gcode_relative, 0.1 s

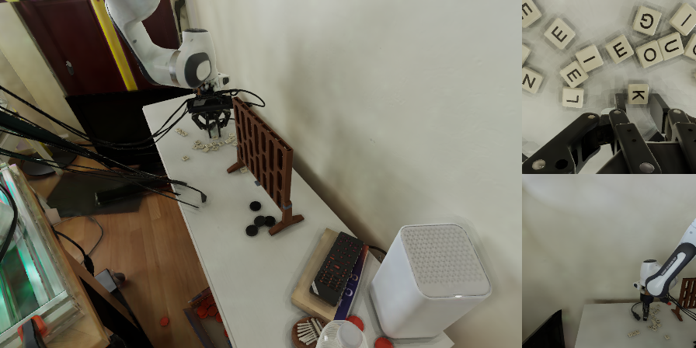R 626 109 14, 0 0 -100, -81 58 0, 31. Camera 182 -580 568, 50 52 -69, 69 -72 -3

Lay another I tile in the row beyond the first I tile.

G91 G1 X0.5 Y-2.2 Z3.4 A0.1 B0.1 C-2.4 S31.0
